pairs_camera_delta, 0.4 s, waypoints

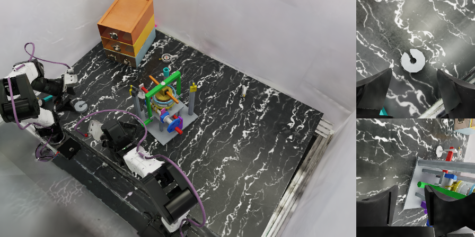R -194 47 1132, -29 -31 91, 32 -92 -22, 50. L -440 -76 1265, 69 25 68, 21 83 -52, 83. Camera 1105, 1 -53 -85

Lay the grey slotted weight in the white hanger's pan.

R: position x=+0 y=+0 z=+0 grip=+1 | L: position x=+12 y=+17 z=+40 rotation rx=-0.2 ry=-0.1 rz=+0.1 grip=+3
